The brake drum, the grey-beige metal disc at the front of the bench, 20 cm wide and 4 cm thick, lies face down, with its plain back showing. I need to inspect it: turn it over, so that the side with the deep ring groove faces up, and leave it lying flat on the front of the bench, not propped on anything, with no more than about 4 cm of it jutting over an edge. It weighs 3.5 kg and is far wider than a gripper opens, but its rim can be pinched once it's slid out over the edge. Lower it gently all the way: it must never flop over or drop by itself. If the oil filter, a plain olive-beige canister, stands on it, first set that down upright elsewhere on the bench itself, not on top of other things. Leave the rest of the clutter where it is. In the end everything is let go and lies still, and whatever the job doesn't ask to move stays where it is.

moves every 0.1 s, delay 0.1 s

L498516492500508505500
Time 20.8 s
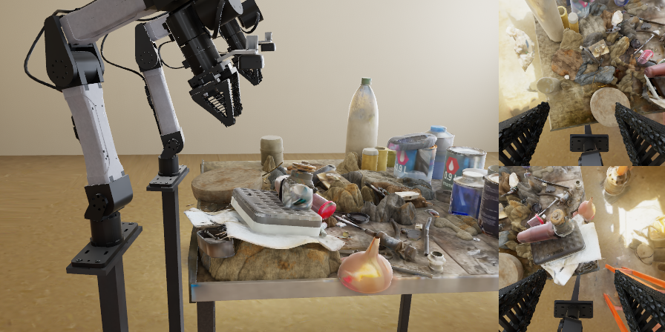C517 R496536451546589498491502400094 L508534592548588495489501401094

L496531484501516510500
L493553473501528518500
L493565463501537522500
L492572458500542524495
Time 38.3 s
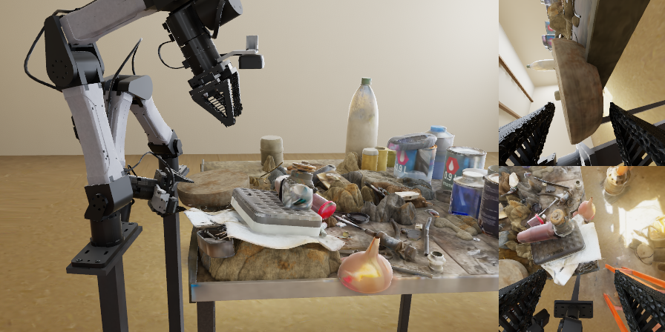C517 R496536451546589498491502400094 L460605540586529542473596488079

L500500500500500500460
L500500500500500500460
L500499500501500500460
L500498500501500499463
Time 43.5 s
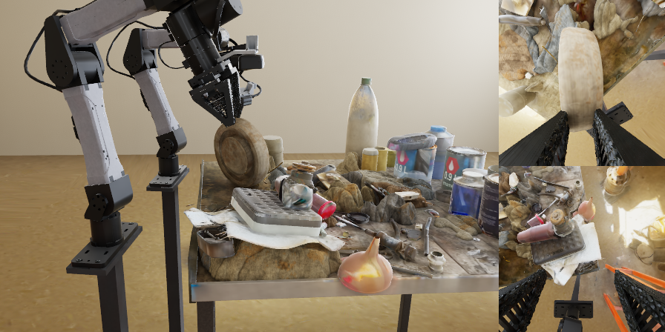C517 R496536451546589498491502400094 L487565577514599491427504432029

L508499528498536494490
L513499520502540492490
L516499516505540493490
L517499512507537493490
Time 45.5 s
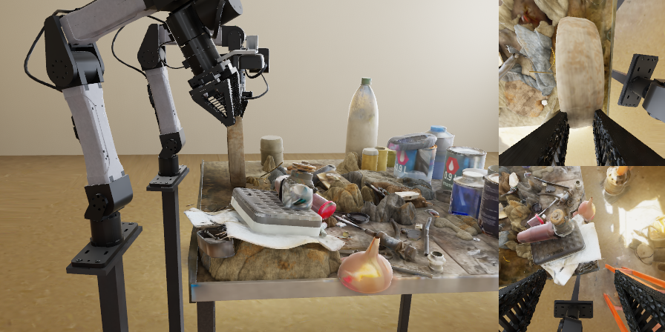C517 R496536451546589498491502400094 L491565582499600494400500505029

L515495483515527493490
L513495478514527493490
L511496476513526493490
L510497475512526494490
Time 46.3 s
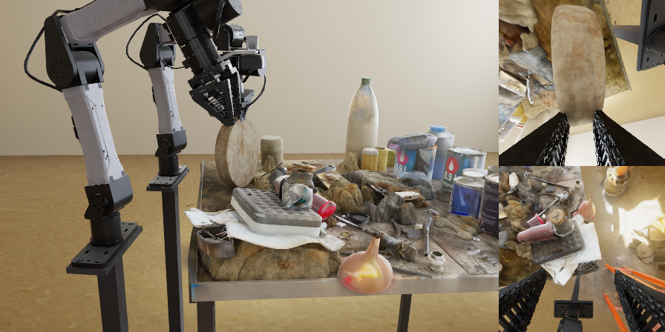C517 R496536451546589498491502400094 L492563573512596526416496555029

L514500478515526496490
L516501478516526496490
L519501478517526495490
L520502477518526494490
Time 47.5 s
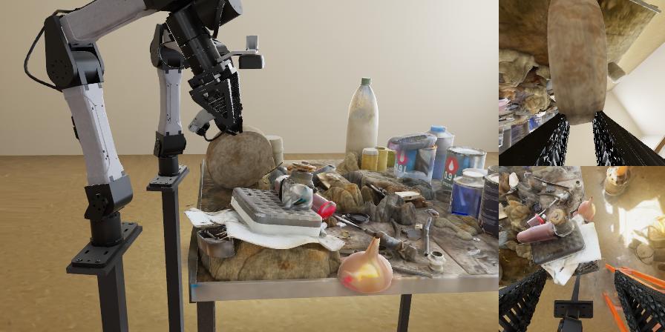C517 R496536451546589498491502400094 L493566552544573552476454586029

L504511469517523489490
L500511471517523489490
L496510474516522489490
L492510477516522489490
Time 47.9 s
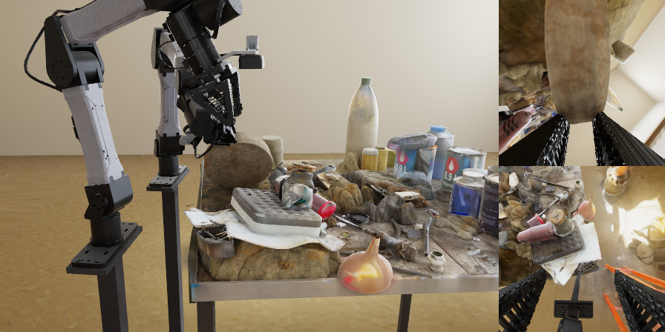C517 R496536451546589498491502400094 L491570544559562552493440579029

L490509478516522489490
L486508481516522490490
L484508483516522490490
L481509484516523491490
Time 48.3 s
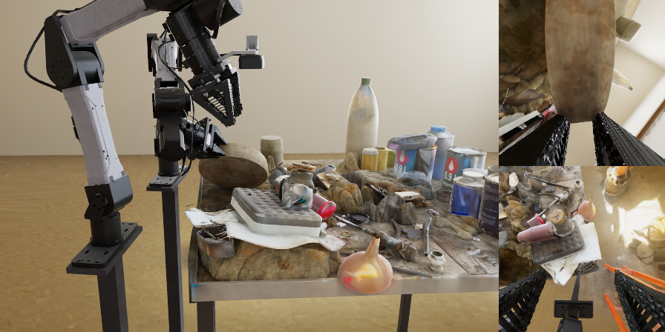C517 R496536451546589498491502400094 L484577537575548546509424564029

L479509485516523491490
L477511487516523491490
L476512487515522491490
L480509489511519492490
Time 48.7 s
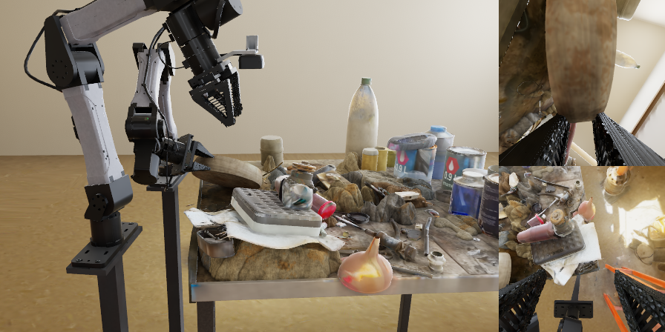C517 R496536451546589498491502400094 L476584534586537536520412543029

L484506490507516493490
L491498491501511494490
L496492491497507494490
L500489492495505495490
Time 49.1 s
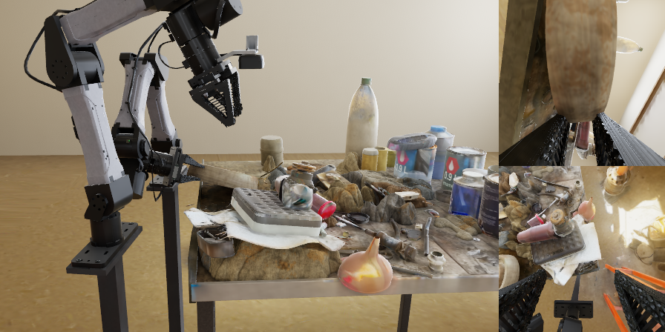C517 R496536451546589498491502400094 L472589534590532531522407531029

L500489492495504495490
L500489492495504495490
L500489492495504495490
L500489492495504495490
L500489493495504495490
L500489493495504495490
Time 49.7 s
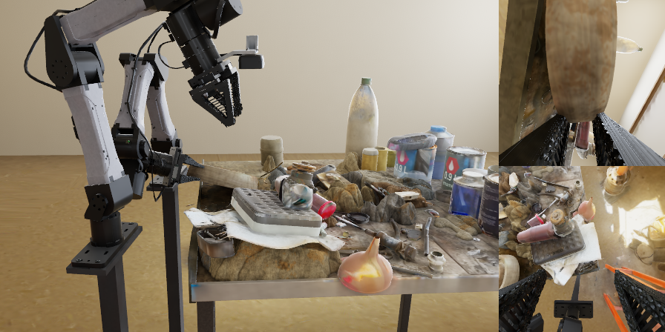C517 R496536451546589498491502400094 L472588534590531531521408532029

L500490492497505496490
L500491492498505497490
L501491492498505497490
L501491492498505497490
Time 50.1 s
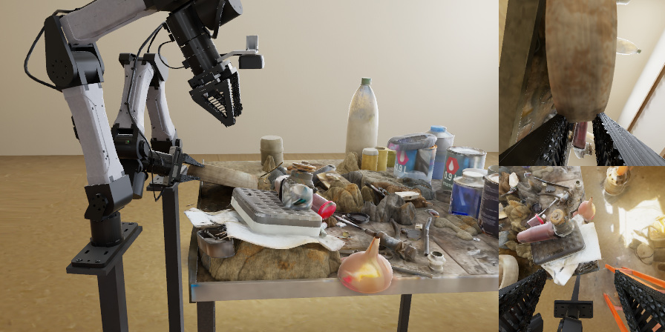C517 R496536451546589498491502400094 L472588535590531531520408534029

L497497492502506496490
L494503493505507496490
L488512494510509495490
L485518495514510494490
L483522497515509494490
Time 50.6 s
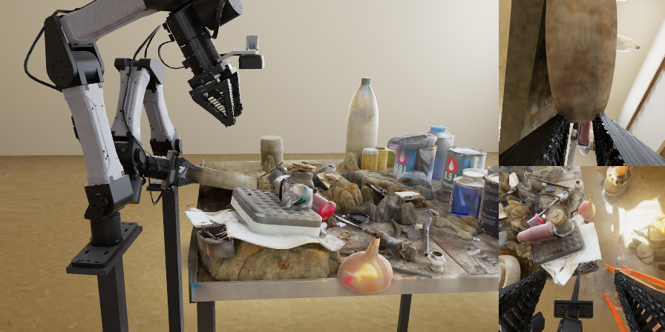C517 R496536451546589498491502400094 L469592534592525529518405525029

L483522499515508494490
L485520500512506495490
L486519501510504496490
L489515500506502498490
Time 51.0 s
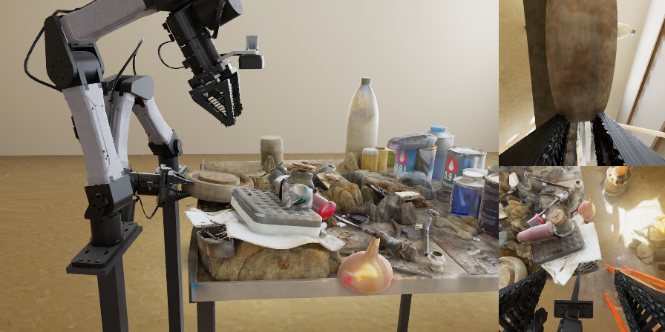C517 R496536451546589498491502400094 L465600534596515523514401507030

L492513500503500499490
L493512499
L493514499502499501490
L493517499503499502490
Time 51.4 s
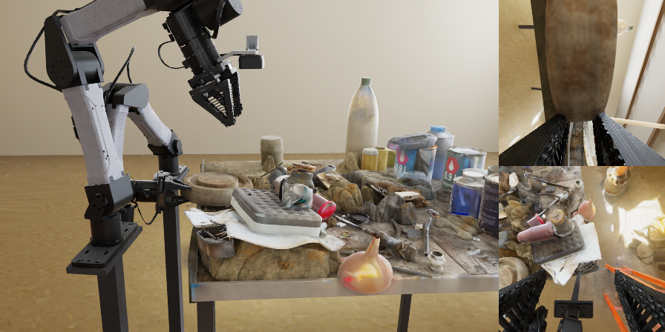C517 R496536451546589498491502400094 L465602535597512522511401505030

L493519499502499502490
L493518499502498503490
L494518499500498503490
L494516499499498503490
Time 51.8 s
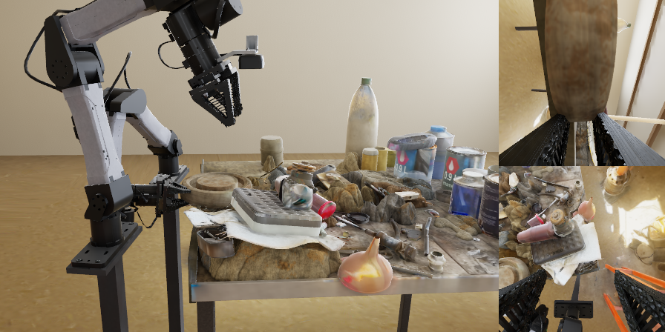C517 R496536451546589498491502400094 L464604535597509521509400501030

L494515500499498504490
L494514499499498504490
L494514500499498504490
L494514500499498504490
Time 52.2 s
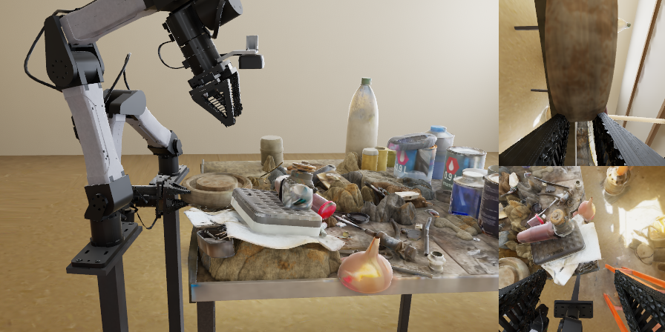C517 R496536451546589498491502400094 L464605535597509521509400501030

L494514500499498504490
L494514500499498504490
L494514500499498504490
L494515500499498503490
L495516500499499502490
L495517499499500501490
L495517499500501500490
L496515500
L496513500
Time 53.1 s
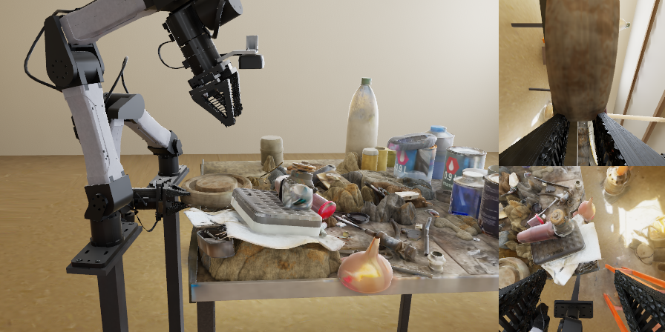C517 R496536451546589498491502400094 L464606535598507520507400502030

L496513500
L496513500
L496513500
L496513500
L496513500
L496513500
L496510500501499503527
L496507500500499504527
L495505501500498505524
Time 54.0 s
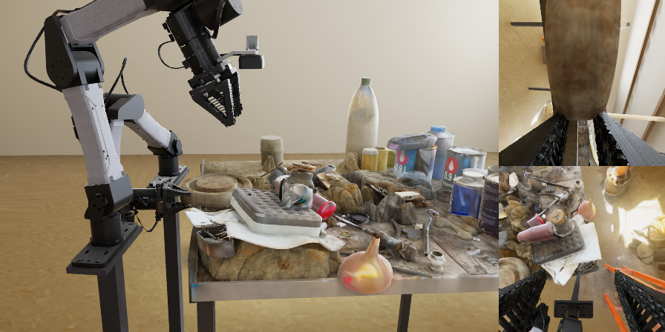C517 R496536451546589498491502400094 L463606530599508513507400505055

L499502516504491506500
L495500522503484509500
L489499524502480513500
L482500527500476516500
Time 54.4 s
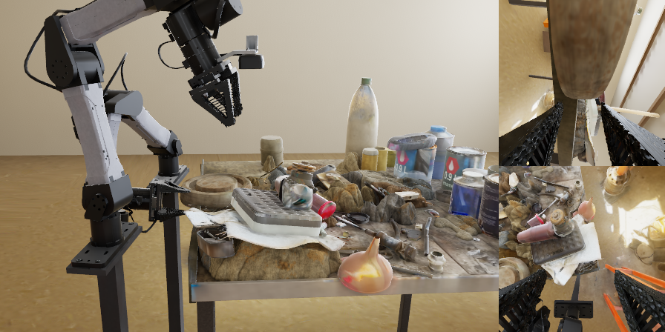C517 R496536451546589498491502400094 L462605527599510509510401510056

L477503528499473519500
L480507531501473519494
L484510532503474519494
L490512533505477517486
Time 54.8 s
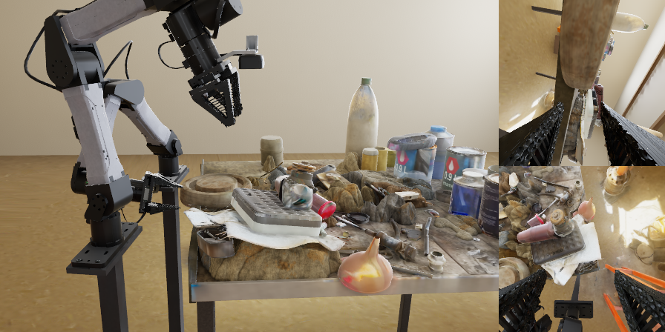C517 R496536451546589498491502400094 L456602526596523517519405523051

L492513530505479516490
L494514528507482514462
L494514527508484513467
L494514526508485512483
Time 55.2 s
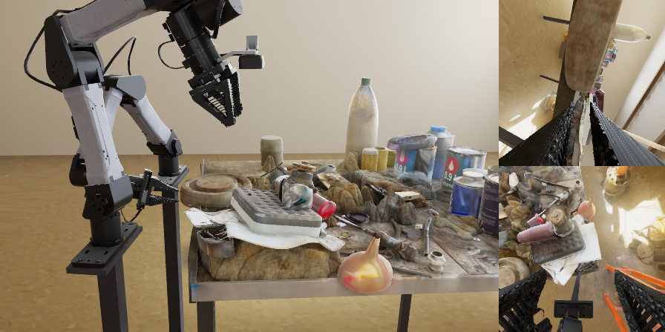C517 R496536451546589498491502400094 L455602527594528520522406527016

L495513526508485511500
L495513526508486511500
L496512525508487510500
L496510523508488508500
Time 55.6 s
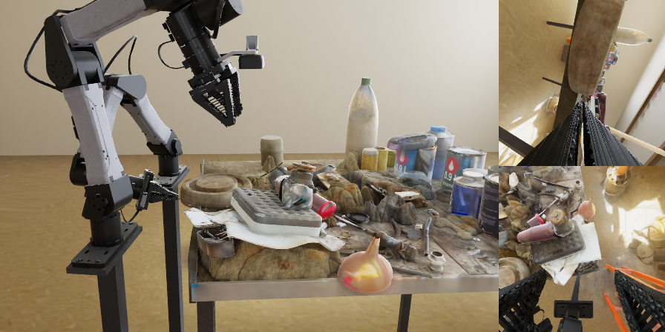C517 R496536451546589498491502400094 L455603528592531523525407526006

L496508520507490506500
L495506516505492505500
L496505512503493503500
L497503508502495502500
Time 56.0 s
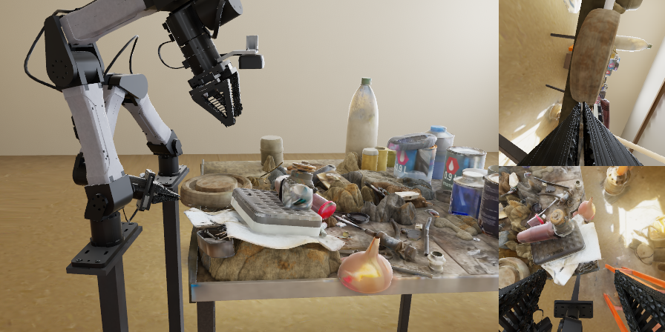C517 R496536451546589498491502400094 L454605532588535531528407523006

L498502505501497501500
L499501502
hold
hold
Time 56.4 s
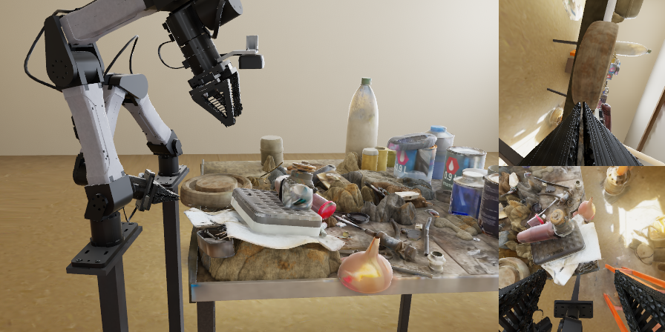C517 R496536451546589498491502400094 L453605534587536534529407523006

hold
L508499506502501497500
L516499513504501495500
L519493524511498494500
L518488528514496495500
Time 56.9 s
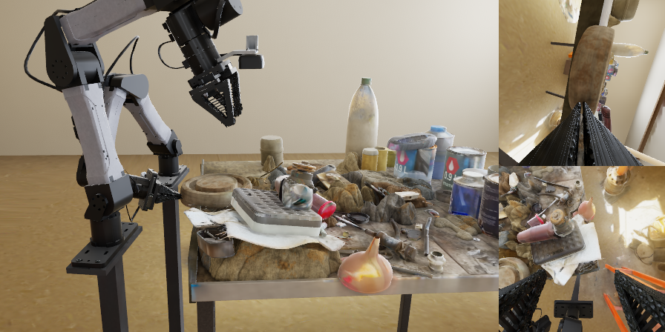C517 R496536451546589498491502400094 L455605537587533537528406520006

L519483533518495495500
L522477544523492494500
L524478547523492494500
L526478549523493494500
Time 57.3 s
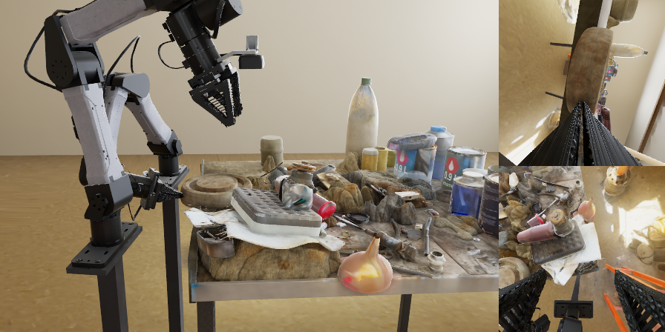C517 R496536451546589498491502400094 L456605538587534536528406520005

L500500500500500500500
L500500500500500500500
L500500499
hold
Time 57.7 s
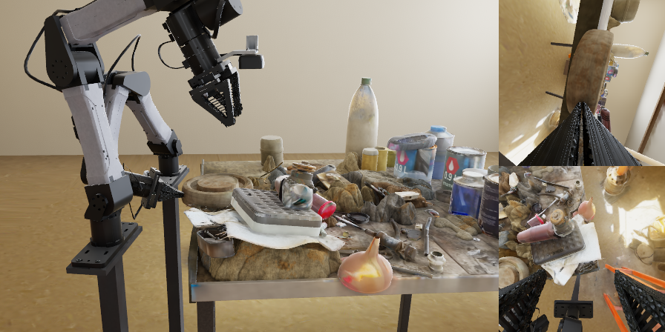C517 R496536451546589498491502400094 L456605539587534536528406521005

L502499503
L503499505503499499500
L505497508505498499500
L507496511507498498500
L509493516510497498500
L511490520512496497500
L512488523514495497500
L514485527517494496500
L516483531519493496500
L518481534521493495500
L520479537522493495500
L522478540524492495500
L524478541523493495500
L526479543524493495500
L527479544523493495500
L500500500500500500500
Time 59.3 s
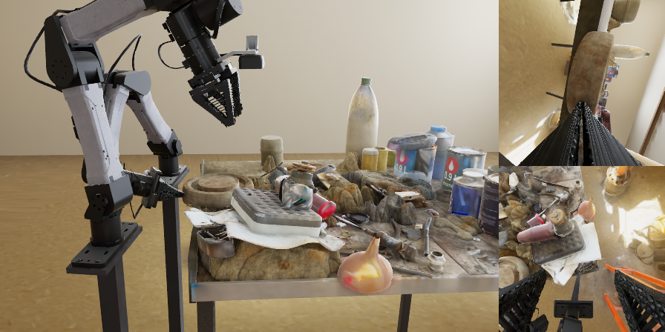C517 R496536451546589498491502400094 L456605539586535537529407521005

L500500500500500500500
L498499499
L498499499
L498499499
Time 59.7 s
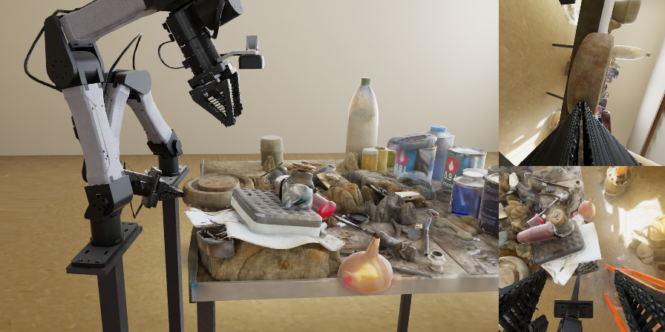C517 R496536451546589498491502400094 L456605540586536537530407522005

hold
hold
L494502497498500498500
L490505495494500497500
L487507494481493495500
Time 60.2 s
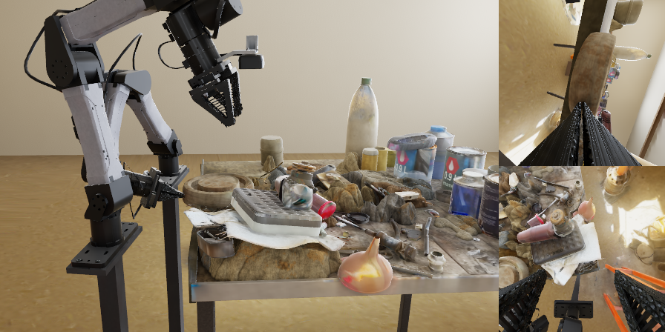C517 R496536451546589498491502400094 L455606539585537537529408525005

L485508494470488495500
L487508495457478494505
L488509495447471494505
L489508493438464494506
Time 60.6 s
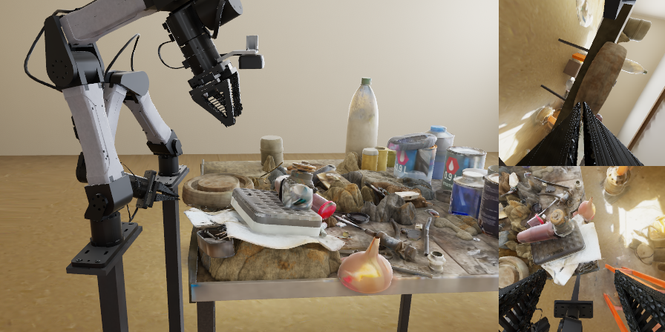C517 R496536451546589498491502400094 L452608538582542538517418554009

L489505491433459494500
L493505493433453493505
L495506496435450493500
L495507496438447492500
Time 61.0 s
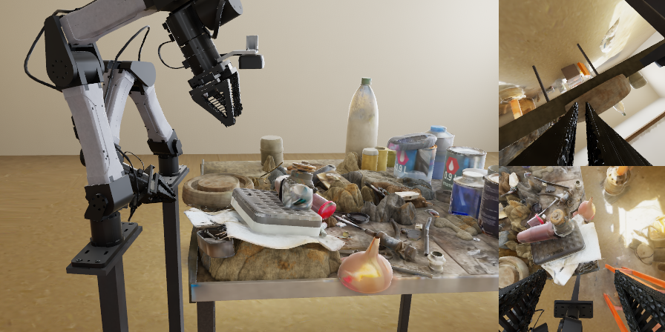C517 R496536451546589498491502400094 L450608536572558538488456589014

L495507495439445493500
L495507492441443493505
L495508492443441493505
L495508489445439494505
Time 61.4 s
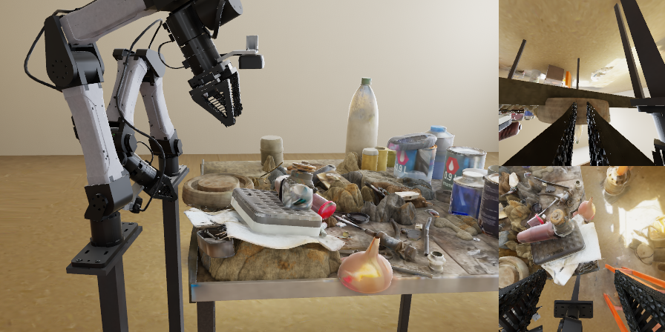C517 R496536451546589498491502400094 L450608538557573538440506580018

L495508489446438494500
L496507487449438495500
L496506485452438495500
L496506483457444496505
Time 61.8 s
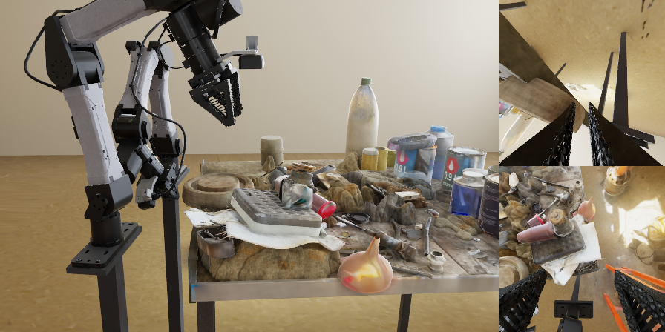C517 R496536451546589498491502400094 L450608539541586532409537517021

L497505482462449497505
L497504482469460498500
L498503482473468499500
L498503482479479499500
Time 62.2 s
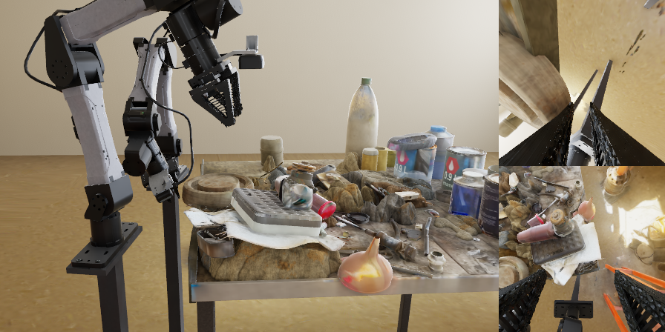C517 R496536451546589498491502400094 L450609539532591526413539471025

L499502483484487499500
L500502482486492500500
L500502483488494500500
L501501483488496500500
